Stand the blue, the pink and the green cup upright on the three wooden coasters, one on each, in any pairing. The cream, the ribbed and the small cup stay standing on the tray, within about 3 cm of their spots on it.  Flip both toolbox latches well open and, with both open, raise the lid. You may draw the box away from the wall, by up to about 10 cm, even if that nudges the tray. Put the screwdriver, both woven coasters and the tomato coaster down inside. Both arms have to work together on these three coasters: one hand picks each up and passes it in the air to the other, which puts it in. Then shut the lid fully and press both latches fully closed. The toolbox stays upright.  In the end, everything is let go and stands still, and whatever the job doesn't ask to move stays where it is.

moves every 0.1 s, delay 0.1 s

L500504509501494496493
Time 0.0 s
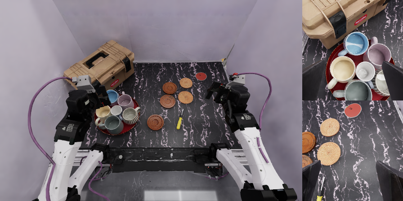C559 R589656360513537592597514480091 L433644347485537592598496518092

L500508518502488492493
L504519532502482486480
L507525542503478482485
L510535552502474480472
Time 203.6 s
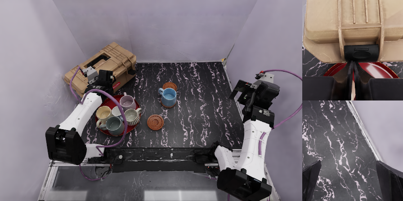C559 R620654353539547579590500456091 L419668371433550555565505576000

L520492485505495499500
L525491478504496500500
L528487480504499500500
L526483483505500500500
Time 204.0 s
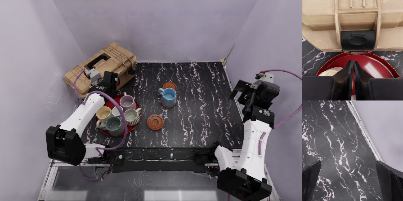C559 R620654353539547579590500456091 L426669368434551555565503576000

L515482489506499501500
L507484492505498501500
L500487494504497502500
L499488496504497502500
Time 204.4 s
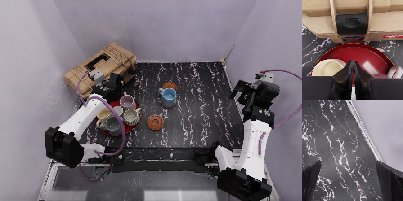C559 R620654353539547579590500456091 L430668365435551556566502575000

L499487497504497502500
L500487498504498502500
L500488499504498501500
L500492499
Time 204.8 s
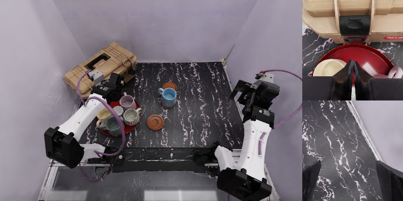C559 R620654353539547579590500456091 L430666365433549556565501576000

L499497499
hold
hold
hold
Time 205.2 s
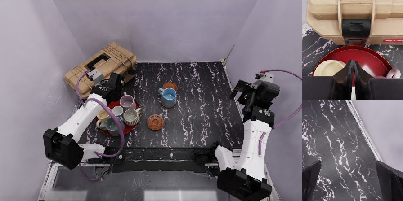C559 R620654353539547579590500456091 L430664365433548556564499577000

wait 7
L508501505
L515501509
L528500520499502500500
L537500528499503501500
L548499536499503501500
L555498541498504502500
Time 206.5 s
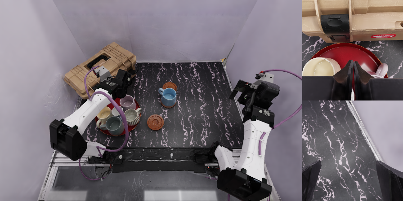C559 R620654353539547579590500456091 L442664373436549559568500573000

L560497544498504502500
L561498545498505503500
L556499541498504503500
L552499539498504503500
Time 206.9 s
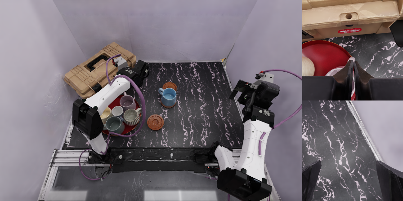C559 R620654353539547579590500456091 L463663388441549564573500568000

L544499534498503503500
L537499530499503503500
L526504523499502503500
L518507519499501503500
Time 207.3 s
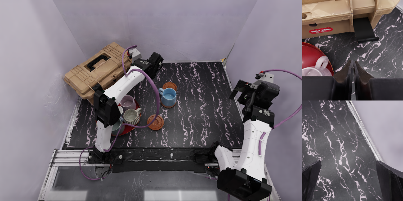C559 R620654353539547579590500456091 L478662400445549568577497564000

L510512517500501502500
L506515518501501501500
L498521513499500502500
L492527511498499503500
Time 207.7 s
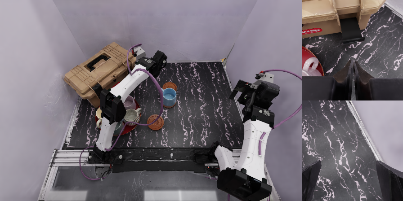C559 R620654353539547579590500456091 L482663404446548569577495563000

L491527507497499504500
L492522506497499504500
L493512506
L493508506
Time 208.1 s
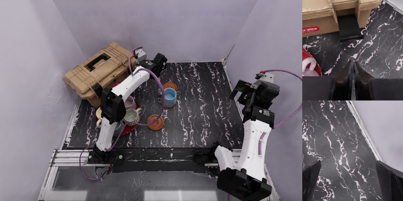C559 R620654353539547579590500456091 L482667405446549569578498563000

L492509505
L492509505
L493509504
L494509502498499502500
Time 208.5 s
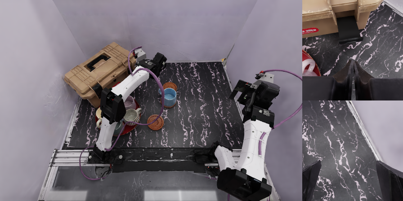C559 R620654353539547579590500456091 L481668406445548568577498563000

L497507501
L500503499
L501500500
hold
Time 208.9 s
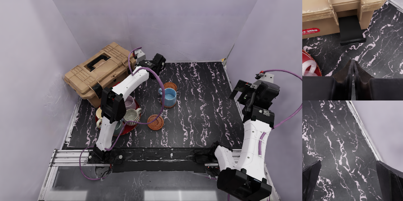C559 R620654353539547579590500456091 L480670406444549567577500564000

L500498500
L500498500
L500498500
L500498500
L500498500
L500498500
L500498500
hold
L502506504502500499500
L504514508504500497500
L502526509503501498500
L499536508
L489526509500501500500
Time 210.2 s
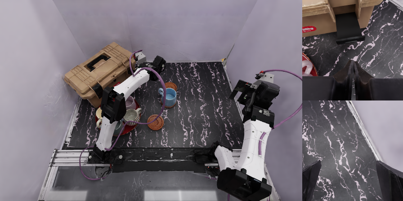C559 R620654353539547579590500456091 L480678407444548567577501563000

L482513512499501500500
L480493515
L482484514500501498500
L487476510
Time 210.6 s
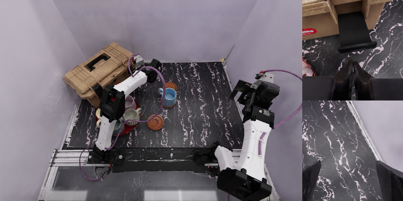C559 R620654353539547579590500456091 L473682410441547565576505565000

L493469508500503497500
L497461510501503496500
L495456511502503496500
L490459514502502496500
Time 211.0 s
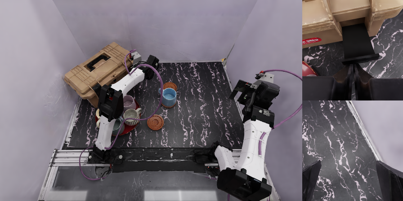C559 R620654353539547579590500456091 L471675413442547566577504564000

L486469514501502496500
L486479514500502496500
L487487515500502497500
L488493514500502497500
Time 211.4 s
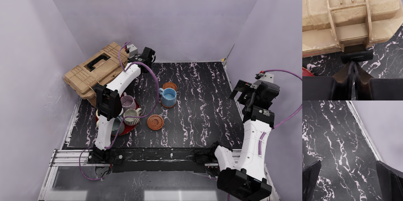C559 R620654353539547579590500456091 L467667417443547567577502564000

L489497514500502498500
L490499515500502497500
L490500516500502497500
L489501517500502497500
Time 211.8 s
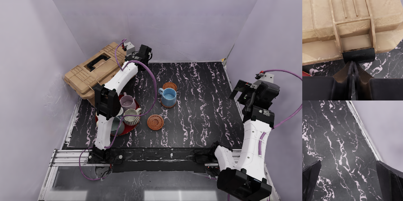C559 R620654353539547579590500456091 L463666419442547567576502564000

L489503516500501497500
L493503513500501497500
L497503510500502497500
L498503509500502497500
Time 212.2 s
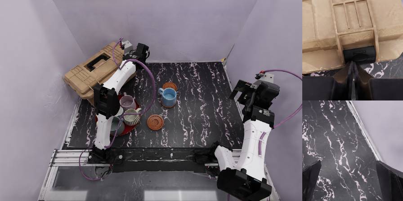C559 R620654353539547579590500456091 L460666421442547567576503565000

L498504509501501496500
L498504509501501496500
L498503509501501496500
L505503500501500496500
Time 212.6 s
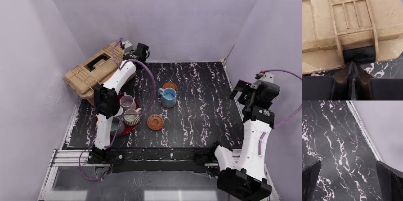C559 R620654353539547579590500456091 L461666421443547567577503564000

L511502491501498497500
L519501483501498498500
L526500475
L532498472499500500500
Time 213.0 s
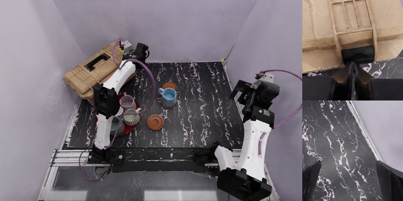C559 R620654353539547579590500456091 L461667421443548566576499565000

L537495471499502501500
L529493476
L518491482
L507491487
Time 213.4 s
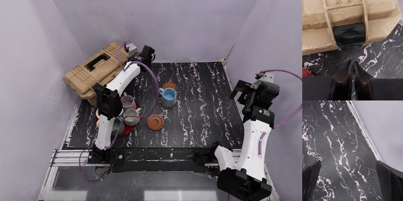C559 R620654353539547579590500456091 L470668416446550567578499563000

L505491489
L505491490
L505490490
L503491491
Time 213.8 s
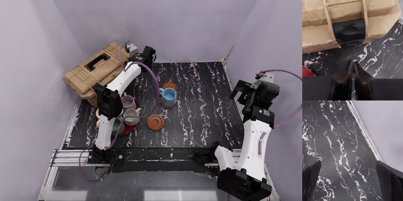C559 R620654353539547579590500456091 L469668415444550567577500564000

L504492493
L504494495
L502494497
L500494499
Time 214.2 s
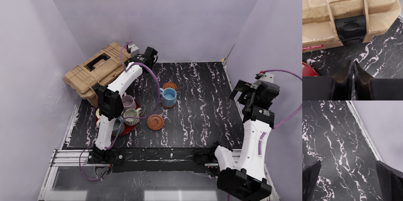C559 R620654353539547579590500456091 L471667414443549567577502564000

L499494500
L499494500
L499494500
L499495500
L499495500
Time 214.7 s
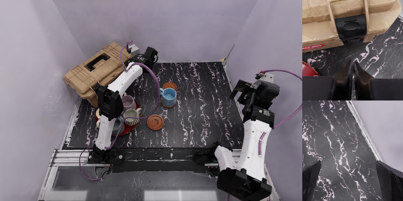C559 R620654353539547579590500456091 L471667414443549566577502564000

L500496500
hold
hold
L500502501
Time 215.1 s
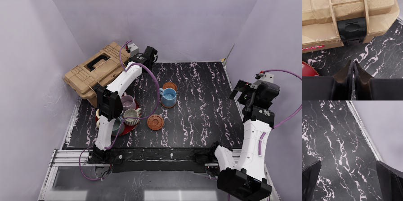C559 R620654353539547579590500456091 L471665413444548567577501564000

L500502501
L500502501
L501502501
L501502501
L501502501
L500502501
L501502501
L500505495501498498514
L499507489502497495506
L495513477502494493508
L492516466502492491500
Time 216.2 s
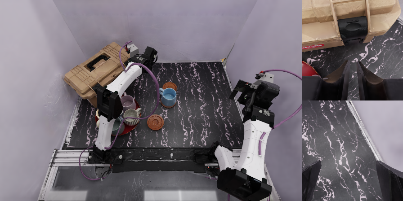C559 R620654353539547579590500456091 L470667411443549566575499566005

L491520452502490489513
L491524442502489488509
L491528438501489488514
L491529438500490489509
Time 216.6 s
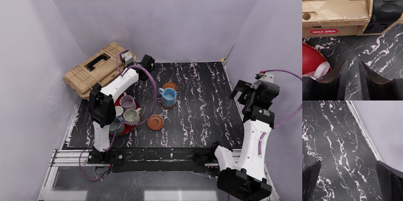C559 R620654353539547579590500456091 L466672396441553561568491573019

L491531449499492491510
L493533457497494493505
L495534470496497497500
L497535479495499499500
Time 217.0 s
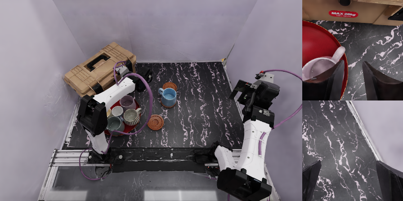C559 R620654353539547579590500456091 L462677383441556558562486577029

L500528487495500500500
L502519492496500499500
L503512494497500499500
L502512494496501500500
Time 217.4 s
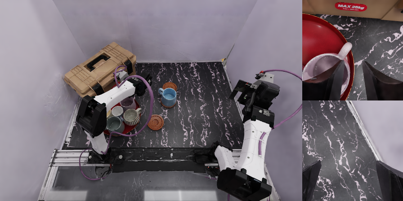C559 R620654353539547579590500456091 L462681382440556557561487578029

L502512494496501500500
L502512493496501500500
L502512493496501500500
L501510494496501501500
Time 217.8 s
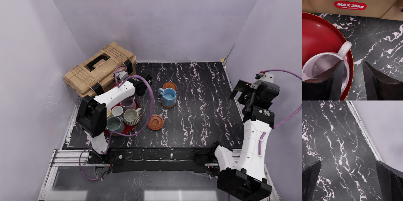C559 R620654353539547579590500456091 L462682381441557557562487578029

L500507496
L499504498
L498504499
L498503499
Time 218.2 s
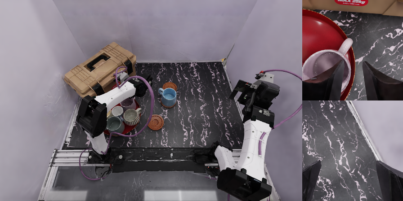C559 R620654353539547579590500456091 L463683380441558556562488577029

L498503499
L498503499
L498503499
L498503499
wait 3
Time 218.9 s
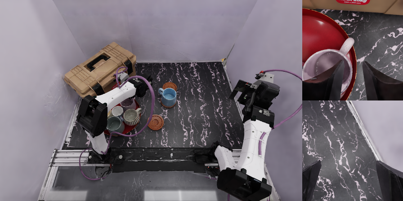C559 R620654353539547579590500456091 L462684380441558556562489577029

L502506501501499499500
L504513502502499498500
L504520502
L506523504503500498500
L506521504503500498500
L505519503503500498500
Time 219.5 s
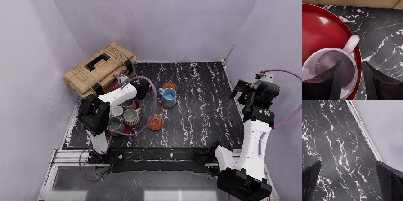C559 R620654353539547579590500456091 L461692378440559554562493578029

L505511504504500498500
L506504505504500498500
L507498506505500497486
L507496506504500497486
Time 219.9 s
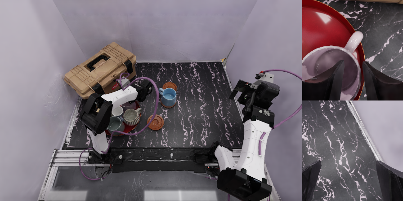C559 R620654353539547579590500456091 L461695378439559553562493578027

L506496506504500497489
L505497504503500498500
L504497504503500498500
L504497504503500498500
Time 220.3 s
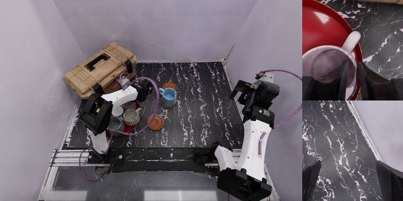C559 R620654353539547579590500456091 L462695378440559554562491578016

L503497503
L501497502502500499485
L501498501501500500485
L500498501501500500491
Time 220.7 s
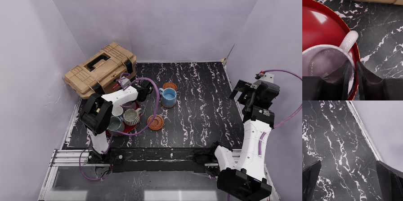C559 R620654353539547579590500456091 L462695379440559555562491578007

L501498502501500499494
L501498502501500499494
L501498502501500499494
L501498502
L501498502
L501498502
L501498502
L501498502
L501498502
L501498502
L501498502
L501498502
L501498502
L501498502
L501498502
L501498502
L500490499499500501494
L498482497497500502494
L498468499497500503494
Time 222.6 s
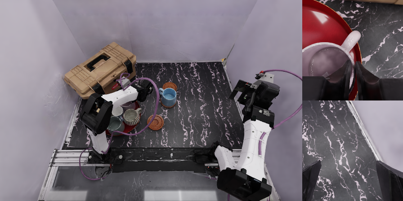C559 R620654353539547579590500456091 L463695379441559555562491578007

L496455502497500504494
L494444504498500505494
L490440502497500506494
L491449501495503507494
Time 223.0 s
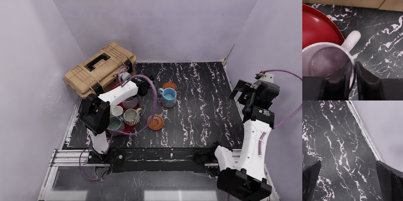C559 R620654353539547579590500456091 L467681384445560558562484577007

L490459501493506509494
L500476515494512509494
L510487530495518508494
L524495551497525508494
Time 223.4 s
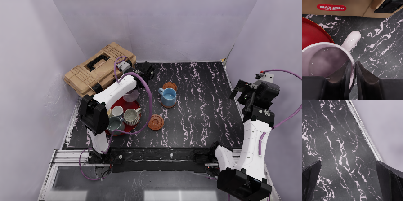C559 R620654353539547579590500456091 L470670388450560562569484571007

L536501568498531508494
L549505571499537508494
L559505568499541507494
L571503553500545506494
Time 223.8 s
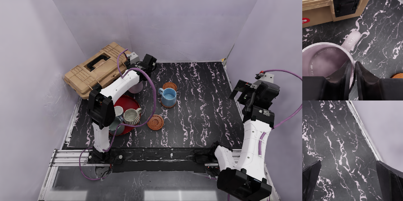C559 R620654353539547579590500456091 L483674407469561573587488547007

L580501543501547505494
L587500528502548504494
L592500518502548503494
L596499502502546502494
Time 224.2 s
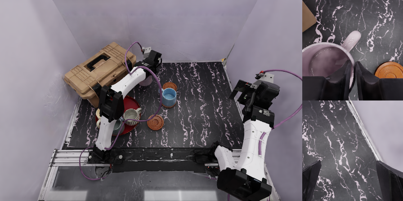C559 R620654353539547579590500456091 L504677419499562579599490509007

L595497491503543500494
L586496478503537500494
L578494471504533499494
L565492472504527499494
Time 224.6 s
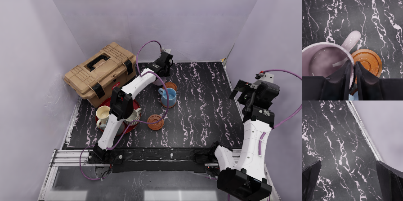C559 R620654353539547579590500456091 L529680414528563573595489472007

L556492476504522499494
L544491487506516497494
L533493493506512497494
L519503496504508498494
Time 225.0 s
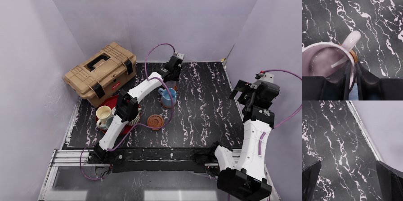C559 R620654353539547579590500456091 L543681406541562567589489455007

L512511500504505499494
L508511501503503499494
L506508500502503500494
L507497501503503499494
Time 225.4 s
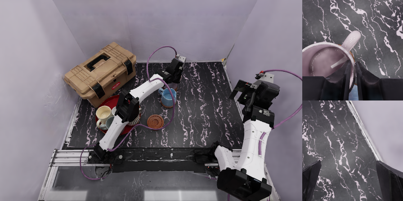C559 R620654353539547579590500456091 L544686406542563565588489454007

L509492503504503498494
L508492503504503498494
L508491503504503497494
L508492502504502497494
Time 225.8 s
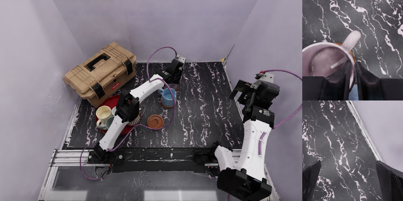C559 R620654353539547579590500456091 L544685406543562565588490453007

L507493502503502498494
L504496500
L502499499
hold
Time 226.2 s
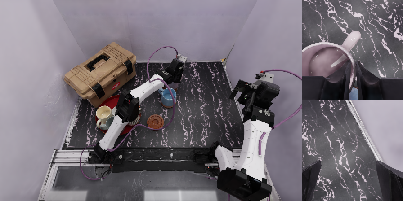C559 R620654353539547579590500456091 L546684406545560566586489451007

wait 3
L501501502502499498494
L502502504504499496494
L500509503504499496494
L497515500503499498494
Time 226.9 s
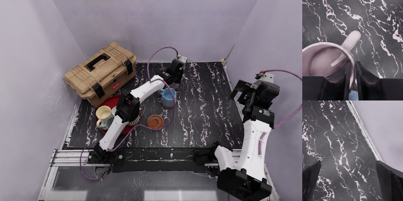C559 R620654353539547579590500456091 L547687407546558567586489451007

L496510498502499498494
L497500499503499498494
L496499499
L493502497
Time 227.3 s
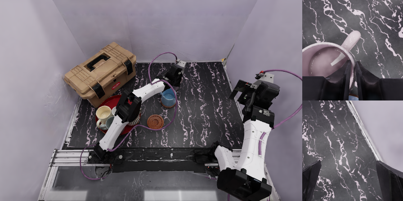C559 R620654353539547579590500456091 L547693407547556568586488450007

L492506495499499501494
L491510494497499502494
L491511493497499503494
L490510493496499503494
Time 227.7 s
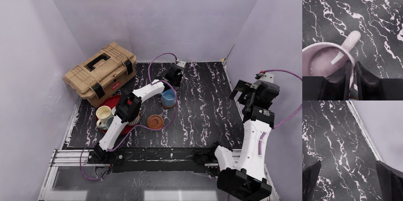C559 R620654353539547579590500456091 L548692408548554569586488450007

L490510493496499504494
L490510493496499504494
L490511493496499504514
L490511493496499504511
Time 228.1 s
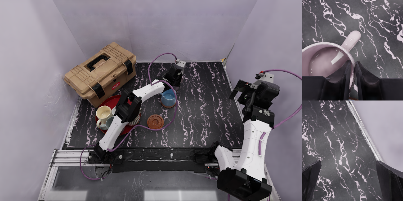C559 R620654353539547579590500456091 L548692408548554569586488450007

L490510493496499504509
L491509493496499503500
L493508494496499503500
L494508495496500503500
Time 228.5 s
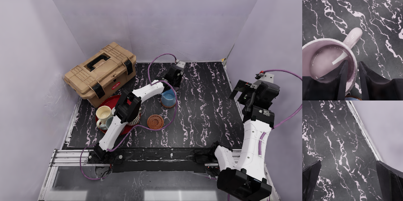C559 R620654353539547579590500456091 L547693407547555569586489450017

L496507497497500502516
L497506498497500502516
L498505498498500501512
L499503499
